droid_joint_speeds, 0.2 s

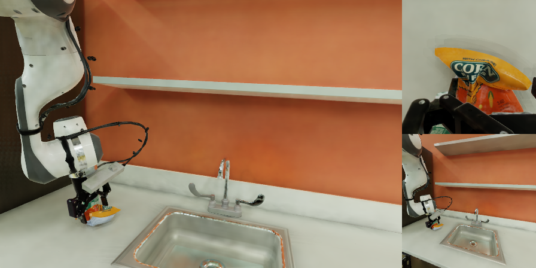R joints 22 30 -6 -132 -37 172 -32, 528 179 41, 25 -6 -97, -96 11 -25, 83. Camera -81 -359 459, 95 28 -16, 29 -96 6

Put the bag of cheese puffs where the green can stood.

[0.02, 0.07, -0.02, 0.04, -0.01, 0.03, 0.02, 0.00]
